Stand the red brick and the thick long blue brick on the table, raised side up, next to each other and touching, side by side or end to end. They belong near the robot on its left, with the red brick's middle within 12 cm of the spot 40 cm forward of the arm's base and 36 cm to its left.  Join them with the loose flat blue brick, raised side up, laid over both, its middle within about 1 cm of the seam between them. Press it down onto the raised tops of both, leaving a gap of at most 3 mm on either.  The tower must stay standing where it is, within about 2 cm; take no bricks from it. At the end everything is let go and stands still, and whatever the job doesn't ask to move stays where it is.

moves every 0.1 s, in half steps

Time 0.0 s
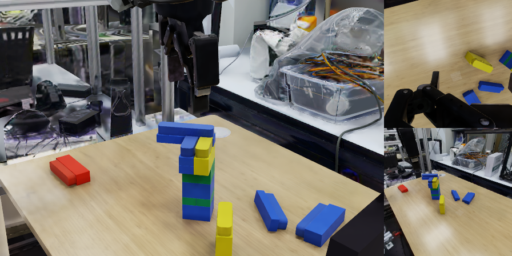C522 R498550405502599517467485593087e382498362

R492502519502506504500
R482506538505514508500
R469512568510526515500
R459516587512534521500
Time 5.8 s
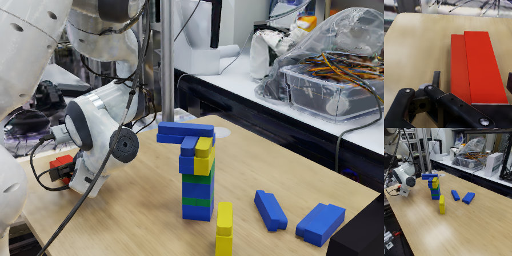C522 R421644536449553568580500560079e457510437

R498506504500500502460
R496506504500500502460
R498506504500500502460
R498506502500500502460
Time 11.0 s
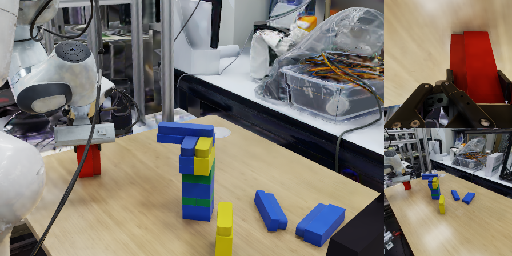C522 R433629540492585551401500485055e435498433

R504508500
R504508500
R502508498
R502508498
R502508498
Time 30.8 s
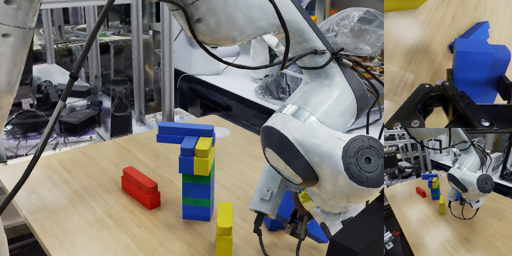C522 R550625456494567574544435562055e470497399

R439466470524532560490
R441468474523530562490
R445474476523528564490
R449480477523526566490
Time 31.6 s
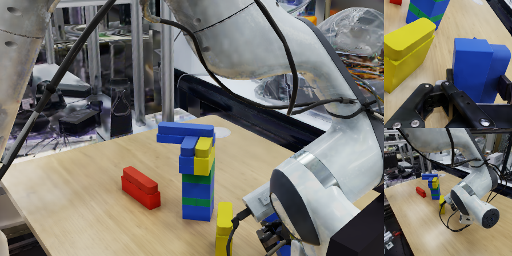C522 R540624449485542589588464532055e477501392

R475490489519516568490
R481492492517512563490
R483492494514508557490
R485496496511504547490
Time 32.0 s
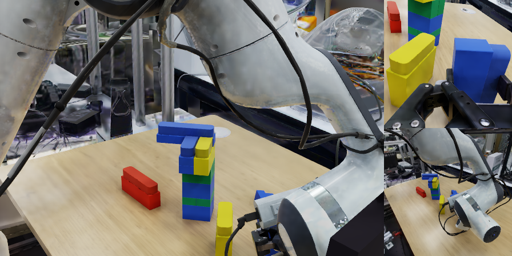C522 R539626447481531593596487524055e483506390

R488498497510502539490
R488502499507502529490
R488504501504500522490
R488504501504498516490
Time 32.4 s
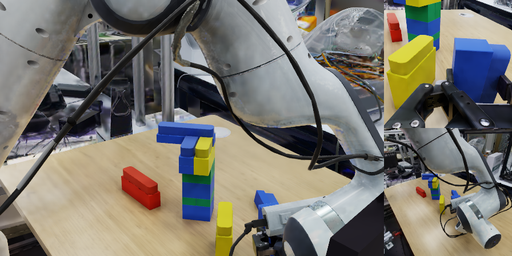C522 R539628447480526595598495521055e486510390

R486508501501498514490
R484512502499498512490
R484516502499498510490
R484516502497498510490
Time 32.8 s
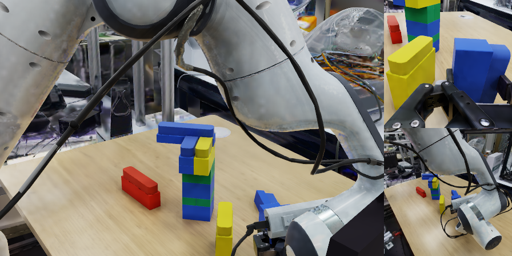C522 R539628447480524595598496521055e487511389

R484516502497498510490
R484516502497498510490
R484516502497498510490
R484516502497498508490
R484516502497498508490
R484516502497498508490
R484516502497498508490
R484516502497498508533
R484516502497498508533
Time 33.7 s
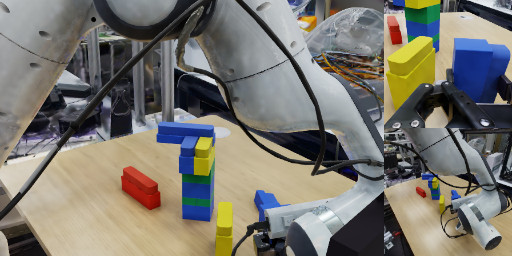C522 R539628447480524595598496521059e487511389

R484516502497498508533
R484512502497498508525
R488500503497498506515
R492490503498498504506
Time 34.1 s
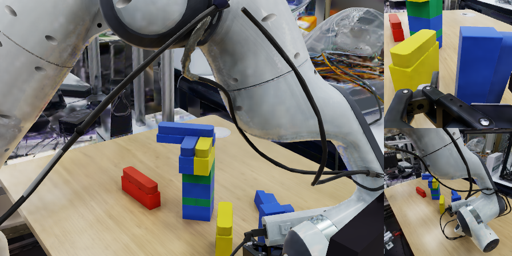C522 R537632447479524595598499522087e489513390

R503458486496496502500
R509430467496494502500
R512414459494478501500
R511406457492464499500
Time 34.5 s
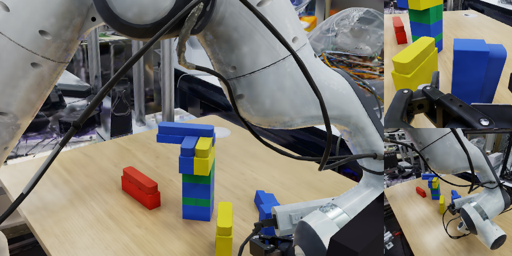C522 R540625444474526593596500527087e487511390

R511424469490448497500
R510446483488440497500
R508470495486434497500
R508490501486432497500
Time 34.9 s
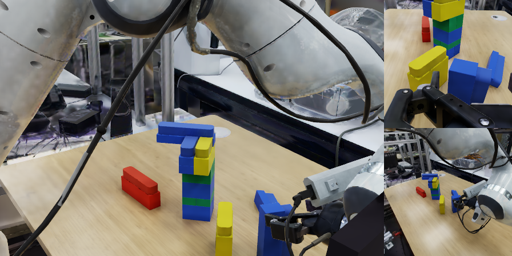C522 R542615442451534581585498552087e487512391

R507504505485430496500
R509510505487430495500
R506514503489428495500
R506516501489430493500
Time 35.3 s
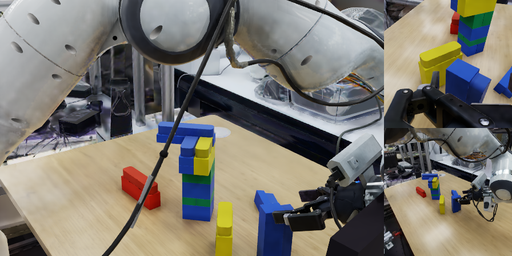C522 R542615445429541557563499578087e493520397

R502524500491430491500
R496532498493428491500
R491538495495428488500
R487544493497428488500
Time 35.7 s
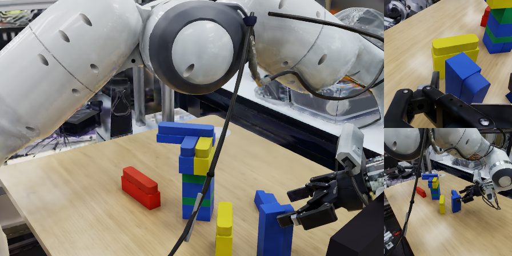C522 R540620448418549528533501594087e496530404

R487544487497428488500
R484540484499428488500
R488530481501436490500
R492522479501442492500
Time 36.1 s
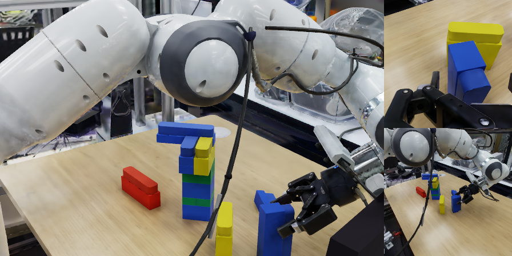C522 R537627449417556499499501600087e496536413

R495512476502452496476
R499506474504462496476
R501502476504474500479
R503498476502484502490
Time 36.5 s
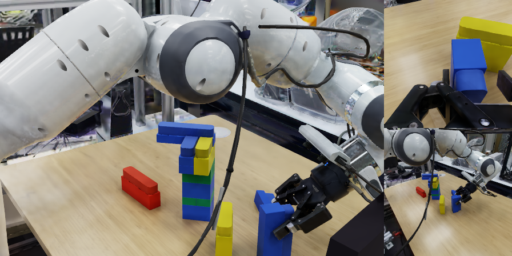C522 R536628448420559485482502598064e495537417

R506498477502492502500
R504498479502494502500
R504498479
R504498479
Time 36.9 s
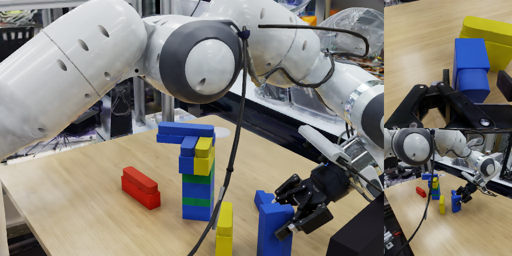C522 R536629447421559483480501598064e495537417

R502496484
R501496490
R497496494
R496496498
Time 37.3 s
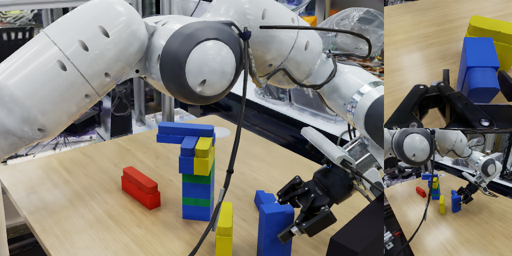C522 R537629445421559483479500598064e495537416

R496496500
R496498502
hold
hold
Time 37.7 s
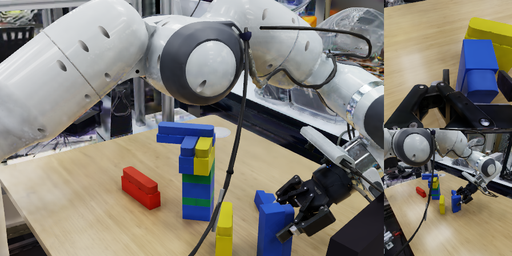C522 R537628445421558483479500598064e495537416

hold
hold
R502498500498500500460
R502498500498500500460
R502500500500502500460
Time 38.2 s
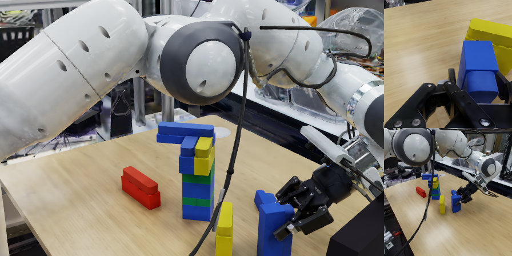C522 R537628445420558482478500598045e495537416

R502502500500502500460
R500502500500502500460
R500502500500502500467
R501478506500498500467
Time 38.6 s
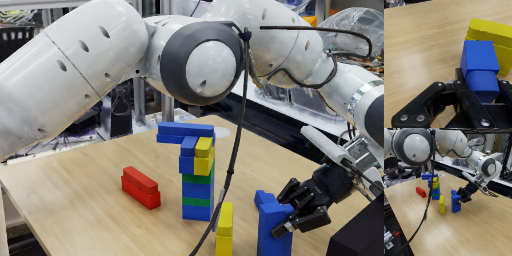C522 R537628445420558482479500598032e495537416

R499454510500496500467
R497412530493498495490
R493376549489500487490
R483348570479502476490
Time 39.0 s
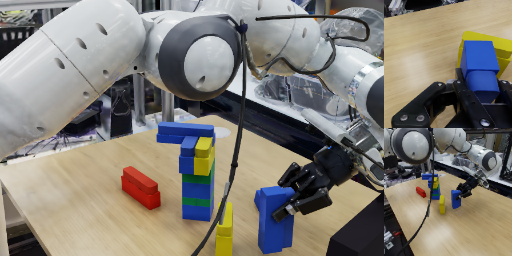C522 R537618449422559481479504598032e493534417

R471334586474504467490
R456336595470508461490
R446344596467510457490
R434362596465512455490
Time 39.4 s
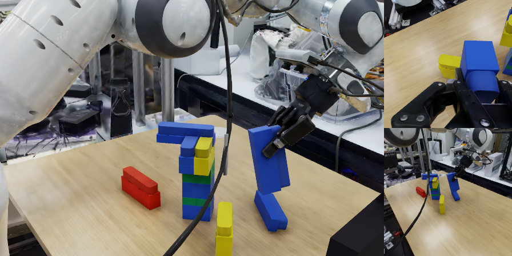C522 R533593466433570475485521597032e484522423

R426376594467512455490
R414396598467514457490
R408408602469516457490
R401428605473518455490
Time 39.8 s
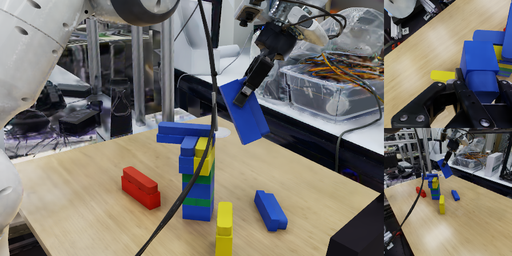C522 R521577483448579467498538593032e472514429

R399442609475518452490
R397462613479518450490
R394478620480520448490
R392502618482520448490
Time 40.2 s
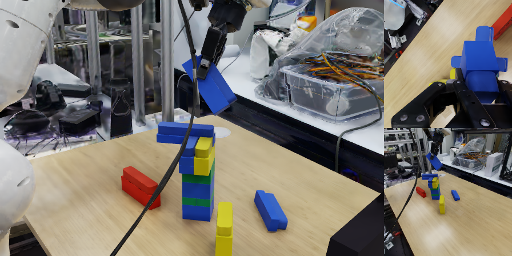C522 R503570502464585460517548586032e460510435

R390518616484520447490
R389540610489520449490
R389558606491520449490
R392580598493520448490
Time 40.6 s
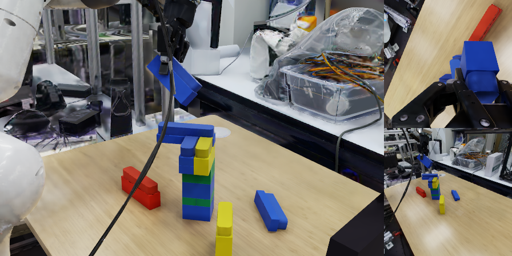C522 R484575519483588456538547580032e449512442

R393596590493520450490
R398614579495520450490
R401622571497520450490
R408632560499518450490
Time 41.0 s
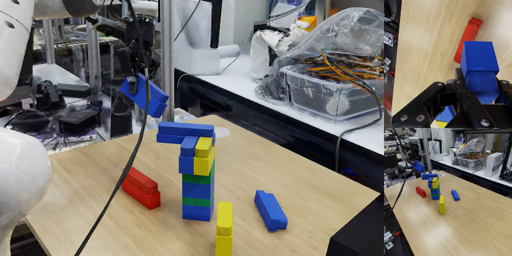C522 R467591532500588453557538573032e438517449

R415638551501518450490
R422644540502518447490
R429650534504518447490
R440648524507516449490
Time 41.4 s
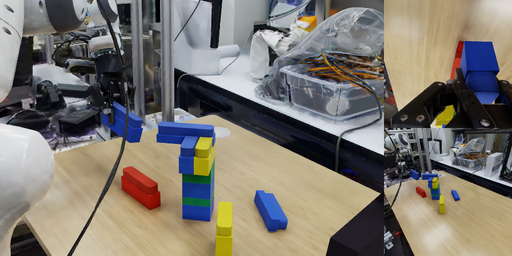C522 R453613538519586452572521566032e428525456

R450644519509514451490
R465622512508510461490
R479600508509508471490
R491572507508504481490
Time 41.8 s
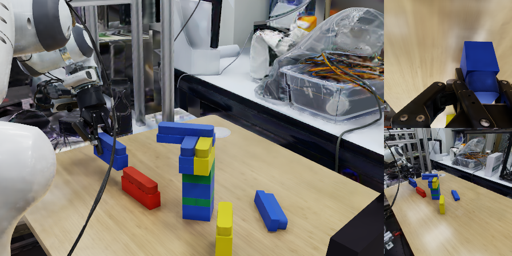C522 R446633539532581452579505561032e421534460

R501552506507502487490
R505528506505500493490
R505512508506498497490
R503502508
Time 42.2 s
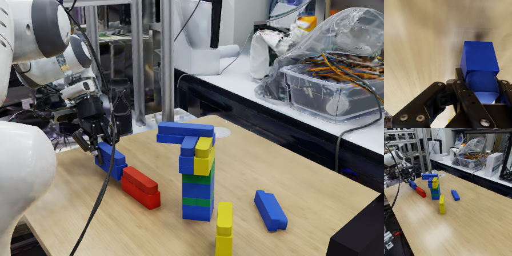C522 R446638539534581452580502560032e420537461

R501498508
R499498506
R498498504
hold
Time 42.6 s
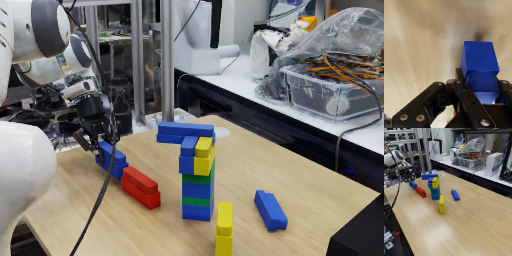C522 R446638540535581454580500560032e420537461

R498498498
R497496494
R499496492
R499496494
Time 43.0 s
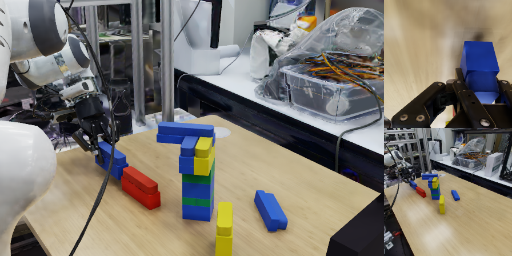C522 R446638540536581454579500561032e419536461

R500496496
hold
hold
hold
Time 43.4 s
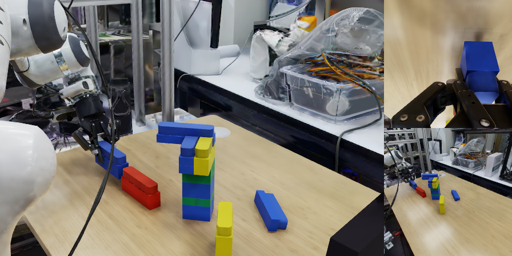C522 R446638540535581454579500561032e419535460

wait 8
R500514502
R500526500
R505534493500500498490
R513538487
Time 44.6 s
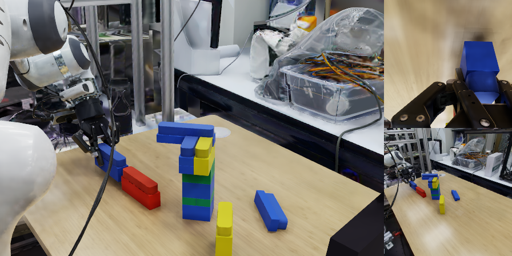C522 R446640539535582454579501561032e419536460

R516530484
R520520482
R518512484
R515510486
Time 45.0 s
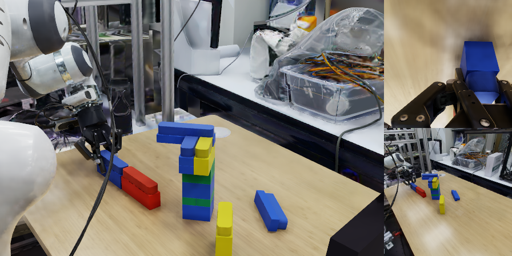C522 R447643537535582454579501562032e419536460

R511504489
R511504489
R509506491500502498521
R509506491500502498521
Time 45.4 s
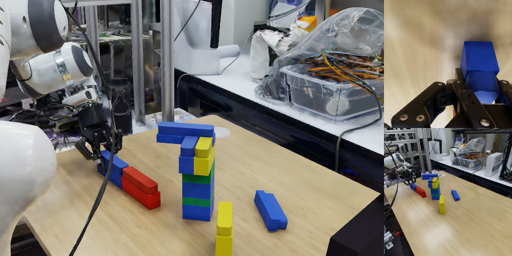C522 R448644537535582454579501562035e419535460

R509506491500502498521e492498499
R509504493500502498515e490498499
R502476500500500498506
R493448507
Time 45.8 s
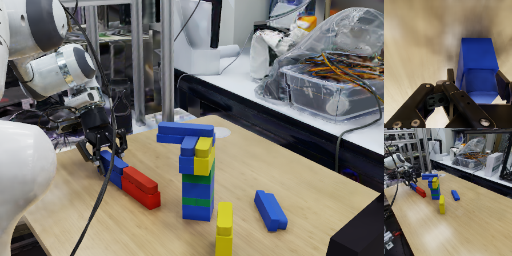C522 R450644536536581454579500561053e419534460

R493400509
R499360506
R515326494
R529312487
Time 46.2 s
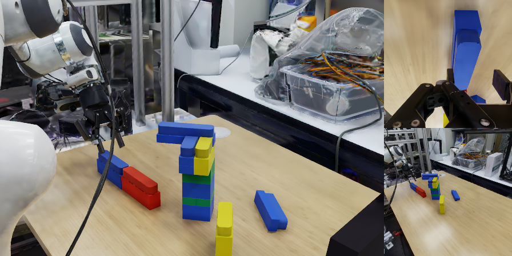C522 R450626538536582455579499561054e419527457

R548314477498502500500
R561322467498504500500
R578336458498508502500
R591348450498512504500
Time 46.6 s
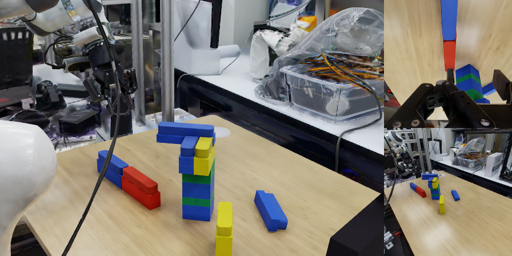C522 R460600536533583456581499558054e422516450

R607364442501514506500
R616376439501516506500
R622396435501518508506
R622414433501518508506
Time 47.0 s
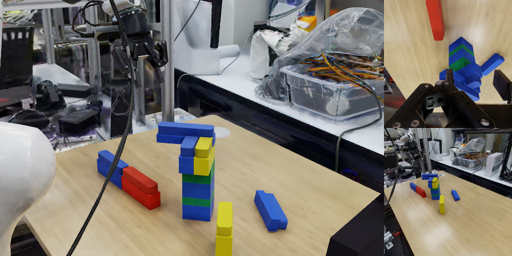C522 R479581528527585456586499551058e429509444

R622440435501518510507
R620460437501518512500
R620486439501518512500
R622504441501518512500
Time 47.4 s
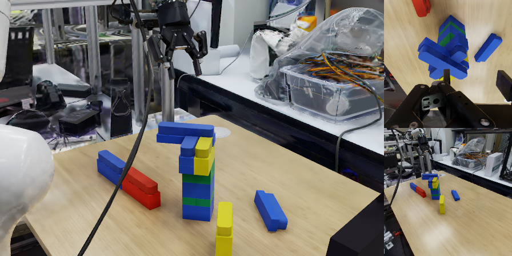C522 R501576518519587455591502542062e438506441

R623530447503518510500
R626550454503518510500
R625580461503518510505
R625600465503518510505
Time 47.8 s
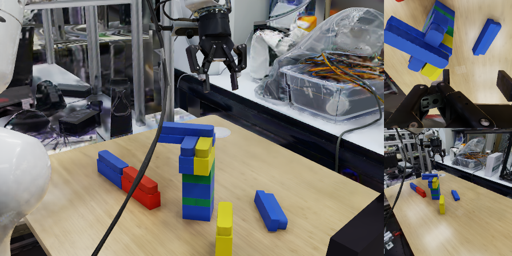C522 R520582508509589455594507532065e447509440

R618622473503520508500
R610632478503520508500
R597644488503520508500
R588650495503518508500
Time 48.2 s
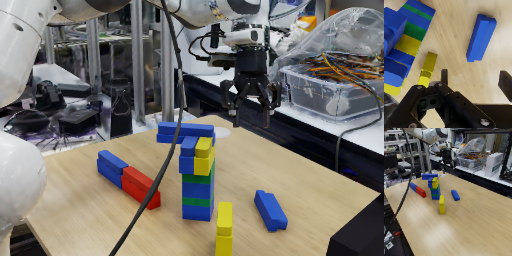C522 R536603500499590457597511521067e457518443

R571644503503516508500
R557634508501516508500
R538610514501512506500
R526588517502508504500
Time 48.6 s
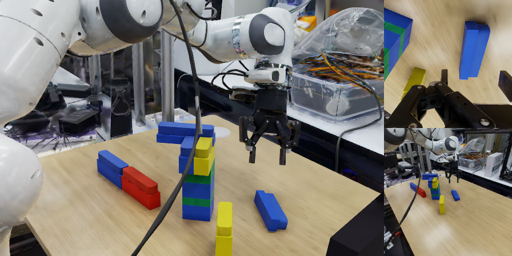C522 R544623497492590457598515512067e465529446

R514554523
R505526526
R501506526
R501500524
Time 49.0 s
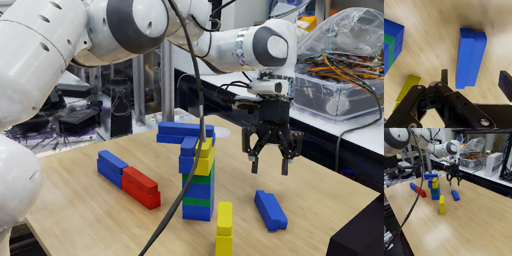C522 R545627497492590457598515512067e467533447

R500502522
R498504518
R499504514
R499504508
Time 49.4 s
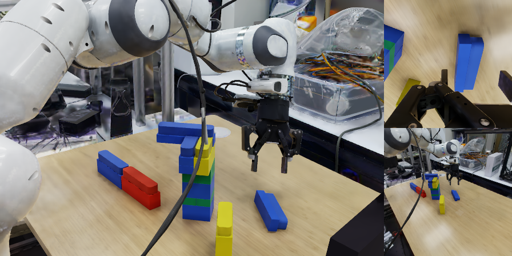C522 R545628499492591459598514512067e467534447

hold
hold
R498496498
R498496498
